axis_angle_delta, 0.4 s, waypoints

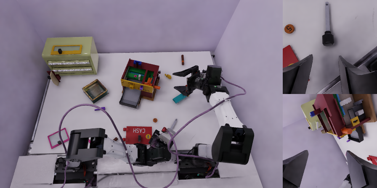R 354 -213 223, 66 57 -49, -48 -18 -86, 75. L 102 -141 52, 71 -54 -45, -61 -79 -2, 51. Camera -156 -6 958, 51 -3 -86, -4 -100 1

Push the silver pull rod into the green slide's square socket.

right position: 0.0 0.0 0.0; rotation: -0.40 -0.89 -0.23 0.1; gripper: 7.5
left position: 0.4 -0.7 0.5; rotation: -0.85 0.03 0.53 2.0; gripper: 5.1
